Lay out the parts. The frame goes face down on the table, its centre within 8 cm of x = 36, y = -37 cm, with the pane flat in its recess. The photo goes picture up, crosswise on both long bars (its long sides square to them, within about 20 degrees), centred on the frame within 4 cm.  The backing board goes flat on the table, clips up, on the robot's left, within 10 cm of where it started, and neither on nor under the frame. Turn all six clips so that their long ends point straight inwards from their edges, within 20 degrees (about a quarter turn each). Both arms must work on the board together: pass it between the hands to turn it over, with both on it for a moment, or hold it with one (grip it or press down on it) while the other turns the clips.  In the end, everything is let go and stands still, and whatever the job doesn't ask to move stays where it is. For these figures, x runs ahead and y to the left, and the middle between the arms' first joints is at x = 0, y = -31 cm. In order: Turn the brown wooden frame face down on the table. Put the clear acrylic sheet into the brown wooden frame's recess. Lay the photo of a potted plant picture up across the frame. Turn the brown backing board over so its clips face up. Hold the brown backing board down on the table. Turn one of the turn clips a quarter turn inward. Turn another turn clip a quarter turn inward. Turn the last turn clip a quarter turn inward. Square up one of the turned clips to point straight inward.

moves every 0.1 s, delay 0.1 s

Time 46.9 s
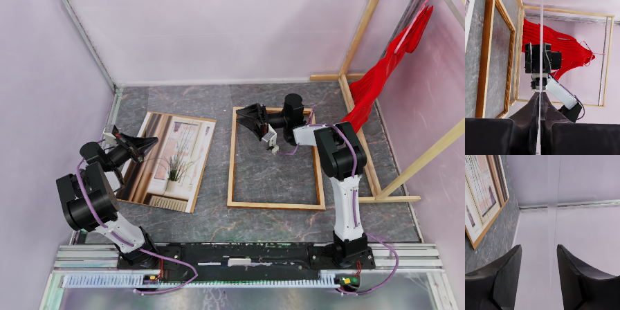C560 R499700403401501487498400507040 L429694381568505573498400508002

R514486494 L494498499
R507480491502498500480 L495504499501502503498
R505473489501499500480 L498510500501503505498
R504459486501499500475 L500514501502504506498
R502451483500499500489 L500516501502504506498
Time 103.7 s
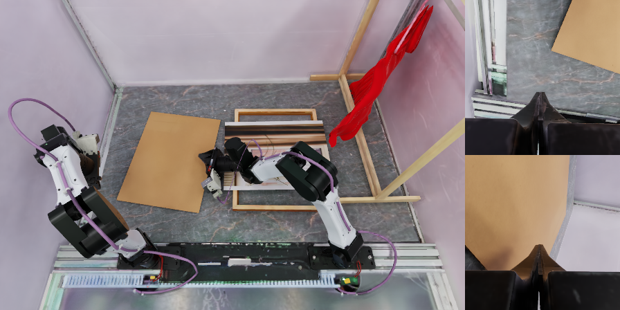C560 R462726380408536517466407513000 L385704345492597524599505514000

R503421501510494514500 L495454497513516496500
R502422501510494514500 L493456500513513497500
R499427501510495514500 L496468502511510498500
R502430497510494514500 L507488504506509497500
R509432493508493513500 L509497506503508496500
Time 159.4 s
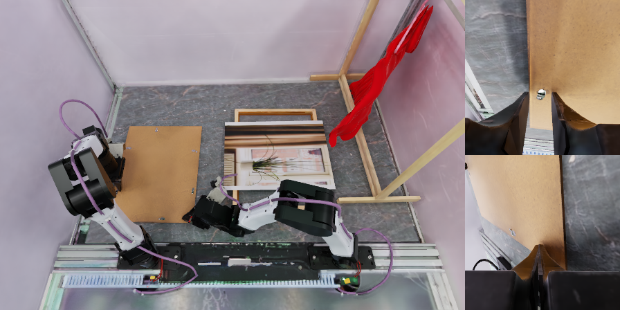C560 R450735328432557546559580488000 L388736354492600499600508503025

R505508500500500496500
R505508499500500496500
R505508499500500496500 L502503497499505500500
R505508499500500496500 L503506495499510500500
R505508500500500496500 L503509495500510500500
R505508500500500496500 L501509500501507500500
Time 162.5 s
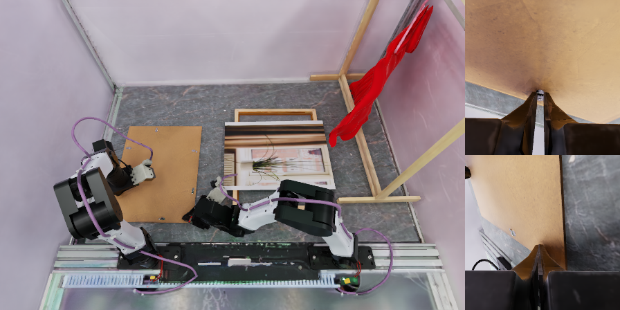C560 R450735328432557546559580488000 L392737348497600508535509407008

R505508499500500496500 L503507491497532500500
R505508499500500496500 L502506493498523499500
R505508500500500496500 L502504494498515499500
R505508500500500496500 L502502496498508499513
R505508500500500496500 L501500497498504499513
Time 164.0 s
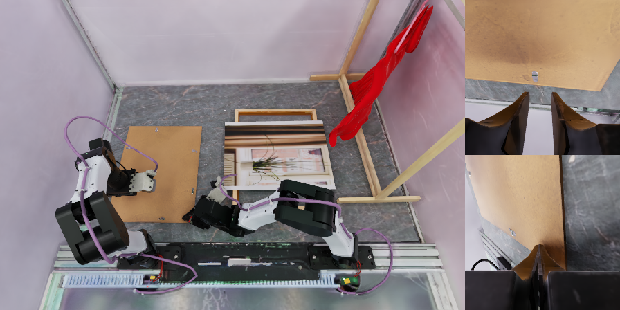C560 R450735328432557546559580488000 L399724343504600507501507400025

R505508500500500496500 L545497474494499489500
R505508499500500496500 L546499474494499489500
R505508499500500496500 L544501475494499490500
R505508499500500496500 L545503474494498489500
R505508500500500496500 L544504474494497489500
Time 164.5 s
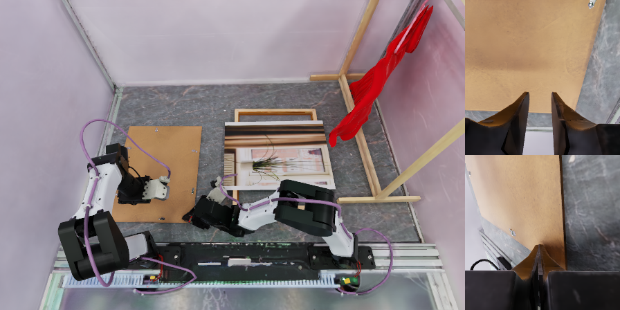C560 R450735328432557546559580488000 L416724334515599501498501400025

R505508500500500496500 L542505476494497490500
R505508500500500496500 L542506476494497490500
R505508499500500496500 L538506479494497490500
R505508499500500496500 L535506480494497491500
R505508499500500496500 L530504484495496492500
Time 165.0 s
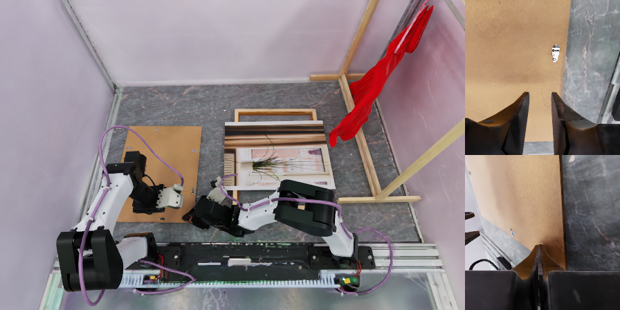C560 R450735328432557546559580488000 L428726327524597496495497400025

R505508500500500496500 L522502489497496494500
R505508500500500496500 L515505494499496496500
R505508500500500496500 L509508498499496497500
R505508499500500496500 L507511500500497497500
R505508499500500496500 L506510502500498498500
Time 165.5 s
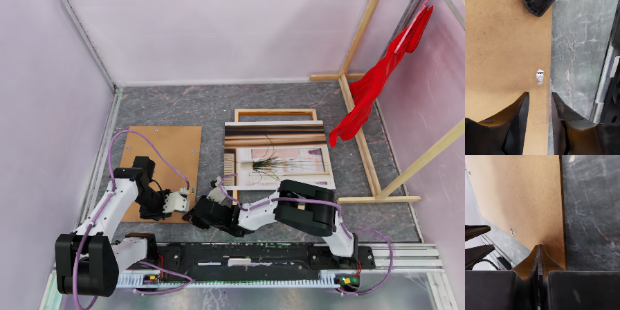C560 R450735328432557546559580488000 L433729323528596493497493400025

R505508499500500496500 L506507502
R505508500500500496500 L506507502
R505508500500500496500 L506508502
R505508500500500496500 L505510501
R505508499500500496500 L505508501
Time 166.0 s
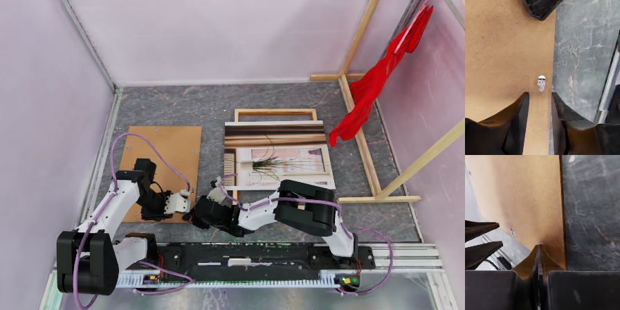C560 R450735328432557546559580488000 L433732323528596493497494400025

R505508499500500496500 L505505501
R505508500500500496500 L505502502
R505508500500500496500 L505501501
R505508500500500496500 L505501500
R505508499500500496500 L505500499
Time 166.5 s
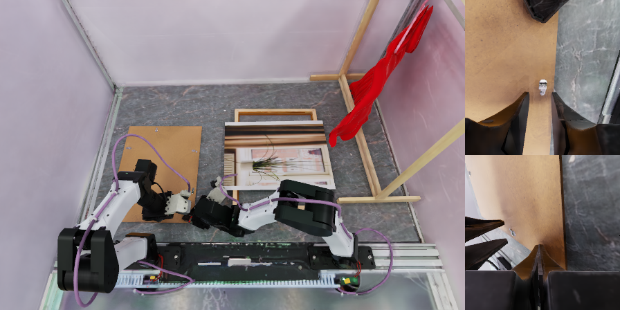C560 R450735328432557546559580488000 L433733324528596494498494400025

R505508499500500496500 L505500499
R505508499500500496500 L504500499
R505508500500500496500 L502500499
R505508500500500496500
R505508500500500496500
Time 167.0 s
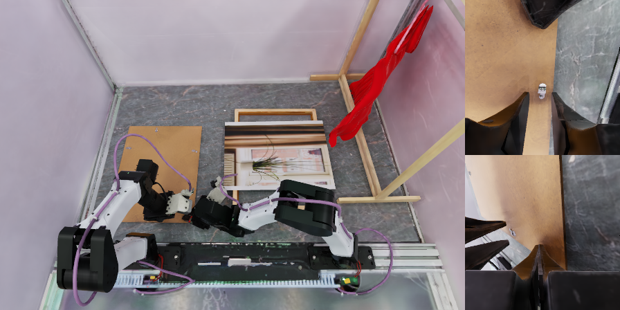C560 R450735328432557546559580488000 L435733323529595493498493400025

R505508499500500496500
R505508499500500496500
R505508499500500496500 L501502499500503500500
R505508500500500496500 L502505497500506500500
R505508500500500496500 L502508497500506500500
R505508500500500496500 L501511498501505500500
R505508499500500496500 L500508501501504500488
R505508499500500496500 L500505502502503500488
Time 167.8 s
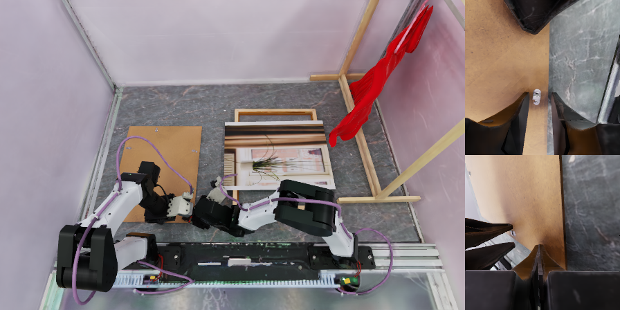C560 R450735328432557546559580488000 L435735322529595491496492400023

R505508499500500496500 L500504499501503500486
R505508500500500496500 L499503497500503500494
R505508500500500496500 L499502498499495500495
R505508500500500496500 L499501499499487500500
R505508499500500496500 L499501501499480500500
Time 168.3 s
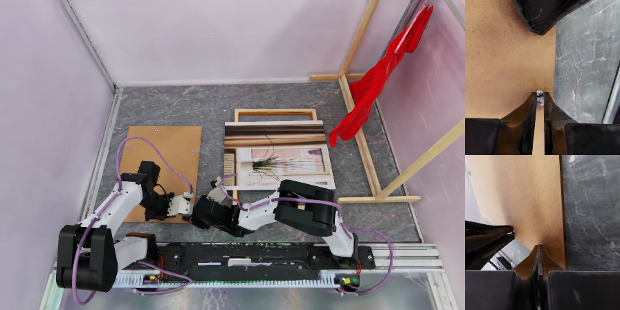C560 R450735328432557546559580488000 L435735323530595493497494400009

R505508499500500496500 L498501502499474500500
R505508499500500496500 L498501503499472499500
R505508500500500496500 L498501503499470499500
R505508500500500496500 L498501503499469499500
R505508500500500496500 L497501503499469499500
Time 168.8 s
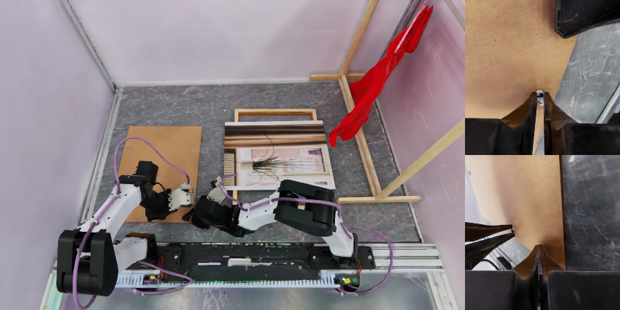C560 R450735328432557546559580488000 L435735325530595502524494403008

R505508499500500496500 L497501503499468499500
R505508499500500496500 L497501502499468499500
R505508499500500496500 L496502502498468500500
R505508500500500496500 L496502501498468499500
R505508500500500496500 L495502501498468499500
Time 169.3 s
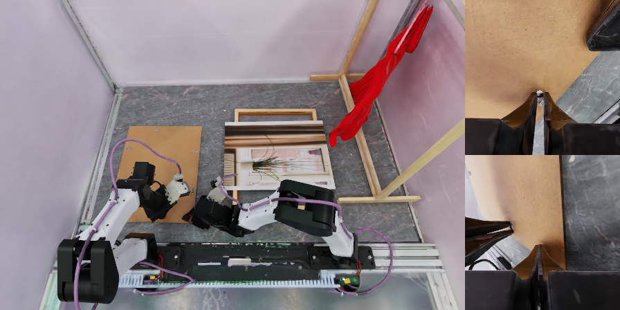C560 R450735328432557546559580488000 L435735327528595512554494416008

R505508500500500496500 L495502500498468499500
R505508499500500496500 L495502500498468499500
R505508499500500496500 L494502500498468499500
R505508499500500496500 L494502500498467499500
R505508500500500496500 L494502499498467499500
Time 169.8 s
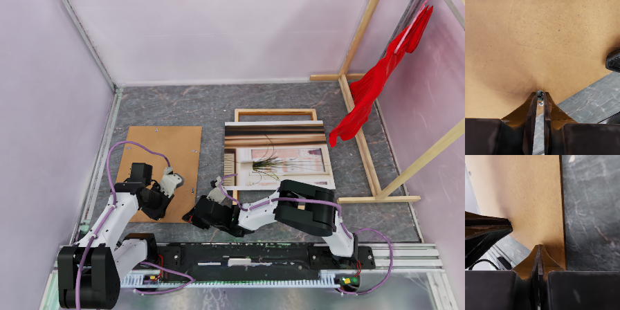C560 R450735328432557546559580488000 L434735329523595521579494439008

R505508500500500496500 L494502499498467500500
R505508500500500496500 L493502499498467499500
R505508499500500496500 L493502498498467499500
R505508499500500496500 L493502498498467499500
R505508499500500496500 L493502497498467499500
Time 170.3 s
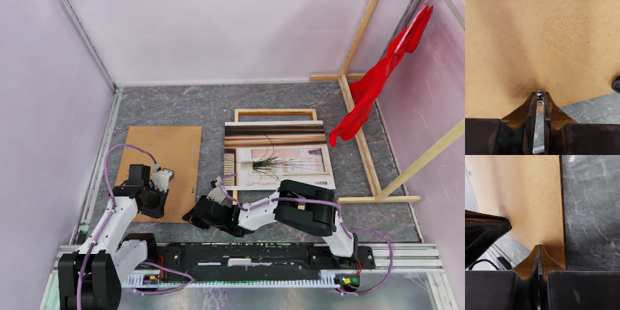C560 R450735328432557546559580488000 L432735330515595527595493469008

R505508500500500496500 L493502497498467499500
R505508500500500496500 L495501497498475499500
R505508500500500496500 L496501497498483500500
R505508499500500496500 L497500497498489500514
R505508499500500496500 L498499497499493500514
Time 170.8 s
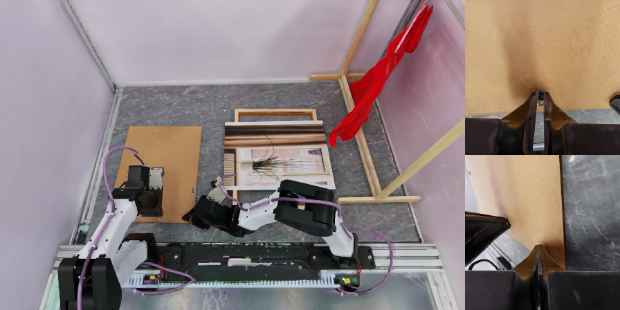C560 R450735328432557547559580488000 L431735331508595530600493496009

R505508499500500496500 L497490497499495500515
R505508500500500496500 L494482497499496503505
R505508500500500496500 L493469498499497504500
R505508500500500496500 L493457503501498504500
R505508499500500496500 L503462516501500504500
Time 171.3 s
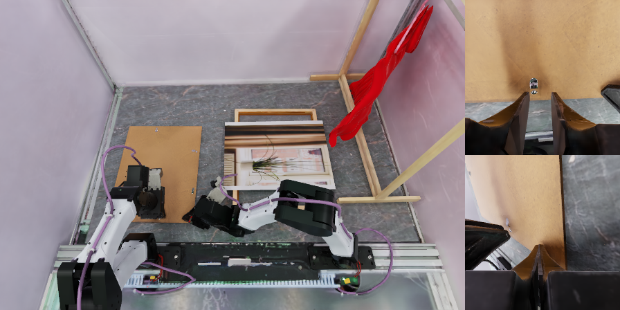C560 R450735328432557547559580488000 L432732328510596527599490500025

R505508499500500496500 L515473523498502504500
R505508499500500496500 L519486523495502504500
R505508500500500496500 L522493528494501505500
R505508500500500496500 L523493534496500505500
R505508500500500496500 L521489537501500504500
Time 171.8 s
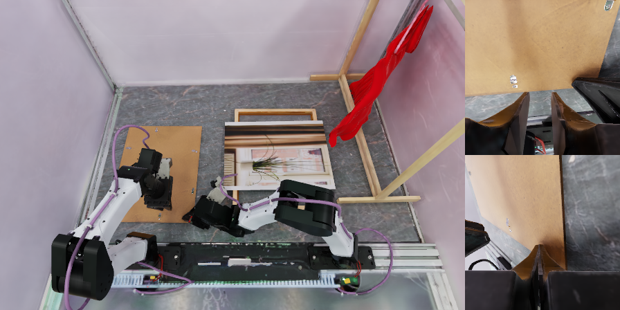C560 R450735328432557547559580488000 L440726333510598516599490495025

R505508499500500496500 L524492542503501503500
R505508499500500496500 L525497543502501503500
R505508499500500496500 L524499539502501503500
R505508500500500496500 L525501540502502502500
R505508500500500496500 L522500538503501502500
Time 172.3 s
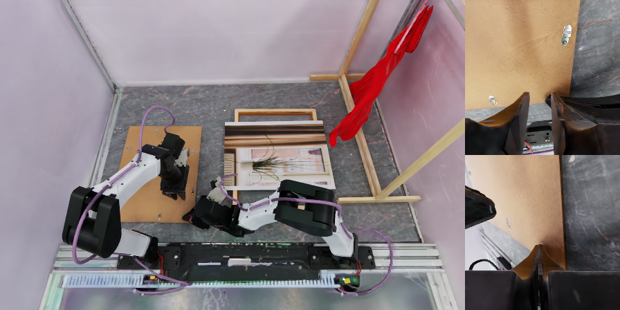C560 R450735328432557547559580488000 L451727343509599506599491490025

R505508500500500496500 L521500536503502502500
R505508499500500496500 L518500533504502502500
R505508499500500496500 L511503525505501501500
R505508499500500496500 L505504520505500501500
R505508500500500496500 L502505517506499501500
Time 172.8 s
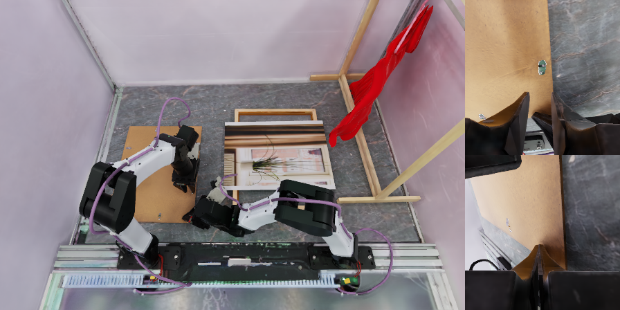C560 R450735328432557547559580488000 L457730349508600503599492488025

R505508500500500496500 L501506515506499501500
R505508500500500496500 L500504513505500501500
R505508499500500496500 L499506511505500501500
R505508499500500496500 L498508508504500502500
R505508499500500496500 L498510507503500502500
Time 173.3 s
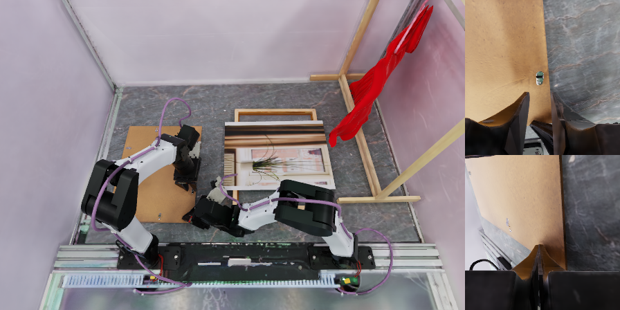C560 R450735328432557547559580488000 L458732351509599505599491488025

R505508500500500496500 L498509508503500502500
R505508500500500496500 L498506508503500502500
R505508500500500496500 L498503508504500502500
R505508500500500496500 L498501508504500502500
R505508499500500496500 L497501507504500502500
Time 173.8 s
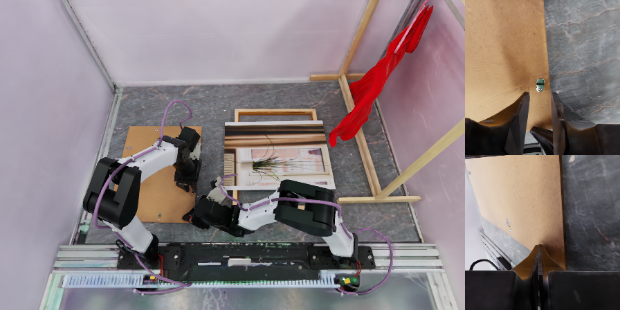C560 R450735328432557547559580488000 L458734351509599505599491488025

R505508499500500496500 L497501507503500502500
R505508499500500496500 L497500506503500502500
R505508500500500496500 L497500505502500502500
R505508500500500496500 L498500504
R505508500500500496500 L498500503
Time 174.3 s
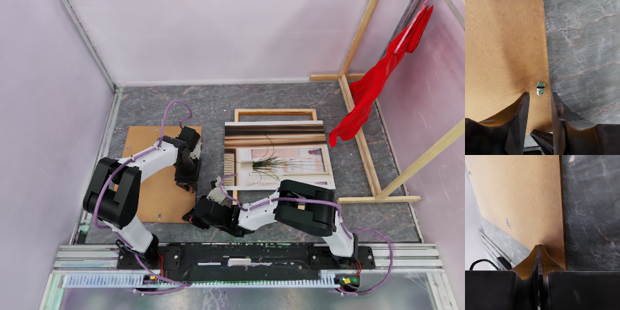C560 R450735328432557547559580488000 L458734352509599507599492488025

R505508499500500496500
R505508499500500496500
R505508499500500496500
R505508500500500496500
R505508500500500496500
R505508500500500496500
R505508499500500496500 L502501502
R505508499500500496500 L503504503
R505508499500500496500 L502507503
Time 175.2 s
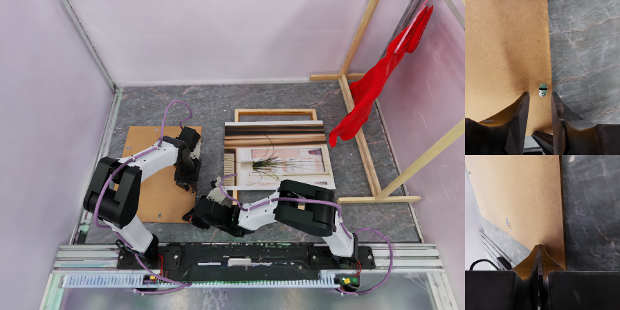C560 R450735328432557547559580488000 L458735353508599507599493488025

R505508500500500496500 L502509502
R505508500500500496500 L502510501
R505508500500500496500 L501512500
R505508499500500496500 L501512500501500499489
R505508499500500496500 L501513500501500499489
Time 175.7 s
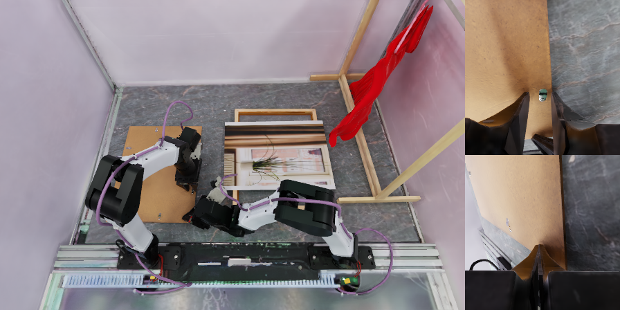C560 R450735328432557547559580488000 L458736353507600507599493488024

R505508499500500496500 L502511500501500499486
R505508500500500496500 L503510499501500499492
R505508500500500496500 L501508499501492499492
R505508500500500496500 L499505499500484499500
R505508499500500496500 L497506498500476499500
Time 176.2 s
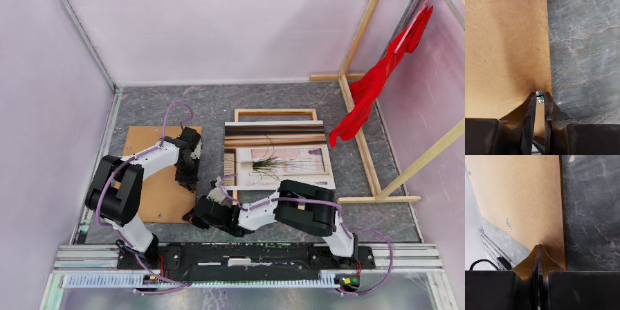C560 R450735328432557547559580488000 L458736354507599508599493490010

R505508499500500496500 L496506498500471499500
R505508499500500496500 L495506497500469499500
R505508500500500496500 L495506497500467499500
R505508500500500496500 L495506496500467499500
R505508500500500496500 L495506496500466498500
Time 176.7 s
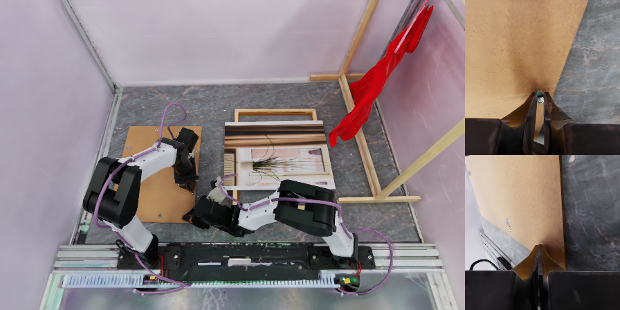C560 R450735328432557547559580488000 L456736354504599510597494522008

R505508499500500496500 L495506495500466498500
R505508499500500496500 L495506495500466498500
R505508499500500496500 L496506494499466498500
R505508500500500496500 L496506494499466499500
R505508500500500496500 L496506494499466498500
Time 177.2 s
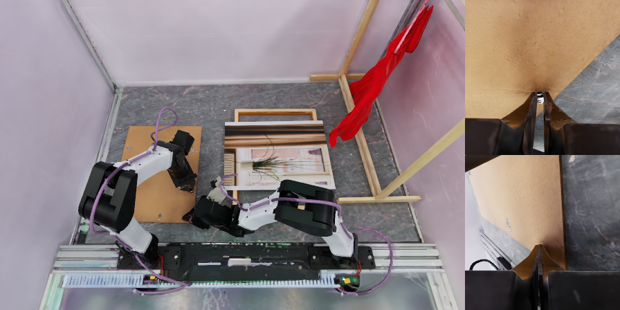C560 R450735328432557547559580488000 L454736354500599511584494554008

R505508500500500496500 L496506493499466498500
R505508499500500496500 L497506493499465498500
R505508499500500496500 L497506493499465498500
R505508499500500496500 L497506492499465498500
R505508500500500496500 L497506492499465498500
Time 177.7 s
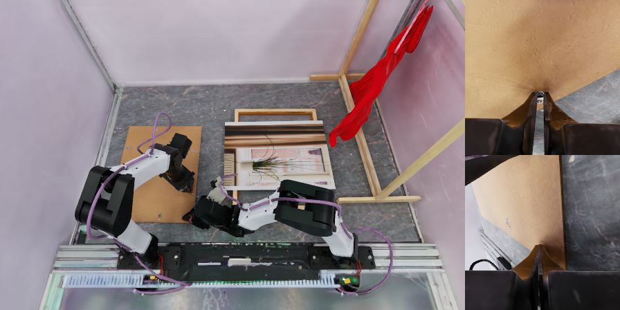C560 R450735328432557547559580488000 L453736353496599511563494577008

R505508500500500496500 L498506492500465498500
R505508500500500496500 L498506492499465498500
R505508500500500496500 L498506492499465498500
R505508500500500496500 L498506492499465499500
R505508499500500496500 L499506492500466499500
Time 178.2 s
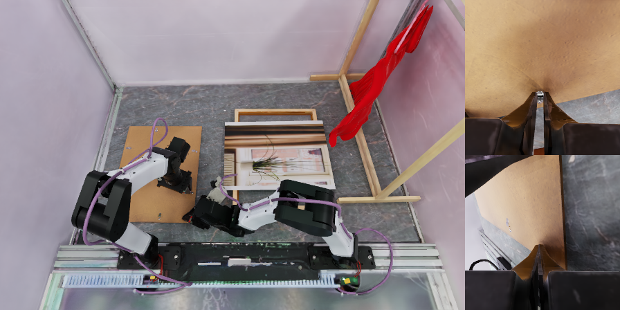C560 R450735328432557547559580488000 L451736351494600508527494596008

R505508499500500496500 L499506492500466500500
R505508499500500496500 L500504494500475500500
R505508500500500496500 L500503495500483500500
R505508500500500496500 L500501497500490500514
R505508500500500496500 L501499498501494500514
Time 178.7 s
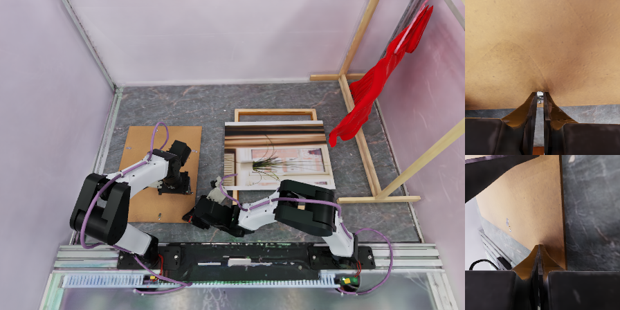C560 R450735328432557547559580488000 L450736350491599505503495600009

R505508499500500496500 L500490498501496500516
R505508499500500496500 L500481495499497500505
R505508499500500496500 L500469494
R505508500500500496500 L500457495
R505508500500500496500 L500462509500503501500
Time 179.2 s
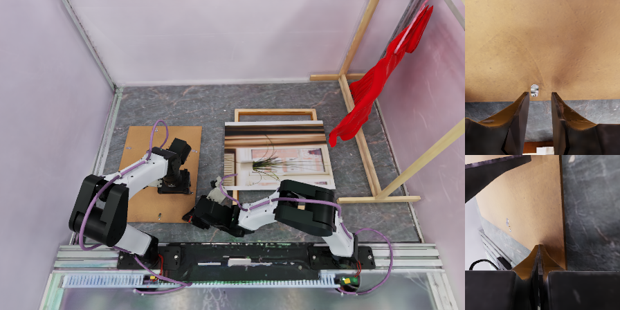C560 R450735328432557547559580488000 L451732351491599507499493600025

R505508500500500496500 L499473520499507502500
R505508499500500496500 L498486530498510504500
R505508499500500496500 L495496521496509505500
R505508499500500496500 L493499523496510506500
R505508500500500496500 L493497527498512506500
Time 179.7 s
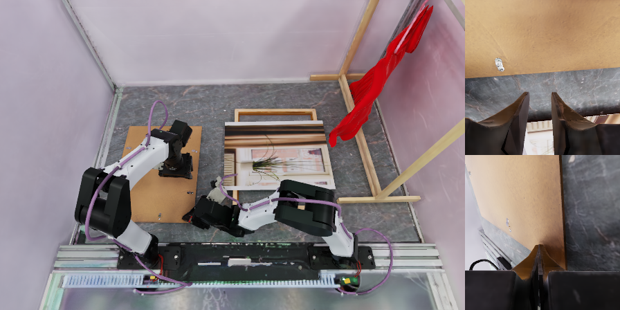C560 R450735328432557547559580488000 L453724362492599509507491599025

R505508500500500496500 L494495538499513506500
R505508500500500496500 L493499543499514506500
R505508499500500496500 L493502543499515506500
R505508499500500496500 L492504542499515506500
R505508499500500496500 L493505540500515507500
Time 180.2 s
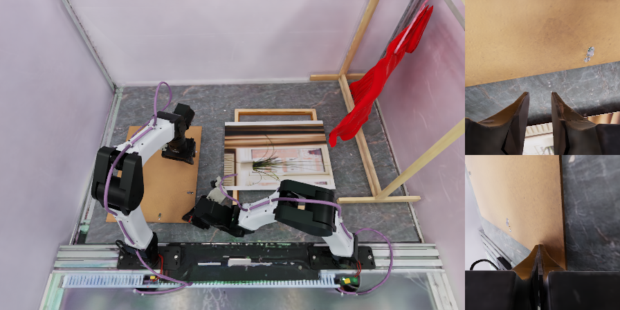C560 R450735328432557547559580488000 L454724378490599511520491598025

R505508500500500496500 L493505537500514506500
R505508500500500496500 L492505531500512506500
R505508500500500496500 L492504525499511505500
R505508499500500496500 L491502517499508505500
R505508499500500496500 L491505509499505504500
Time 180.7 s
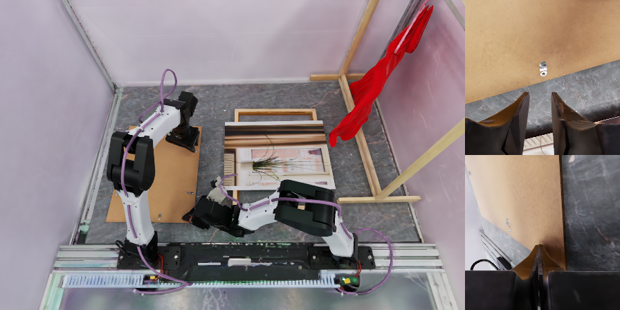C560 R450735328432557547559580488000 L455728392488598514534491594025

R505508499500500496500 L491507502498503504500
R505508500500500496500 L491509499498502503500
R505508500500500496500 L491511499499501503500
R505508500500500496500 L492509499
R505508499500500496500 L492510498
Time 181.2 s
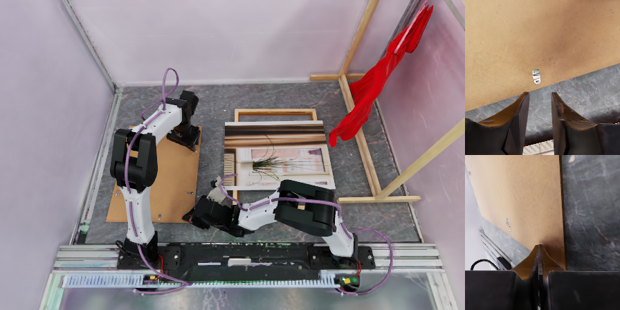C560 R450735328432557547559580488000 L455730394487598514538492592025

R505508499500500496500 L491512497
R505508499500500496500 L491514497498500503500
R505508500500500496500 L491513496498500503500
R505508500500500496500 L491511496498500503500
R505508500500500496500 L491508495498500502500
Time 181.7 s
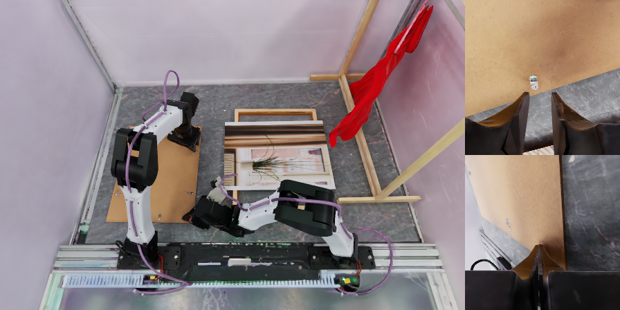C560 R450735328432557547559580488000 L455733395487598514538492592025

R505508499500500496500 L491505496
R505508499500500496500 L491505496
R505508499500500496500 L492504496
R505508500500500496500 L495503497
R505508500500500496500 L498502498
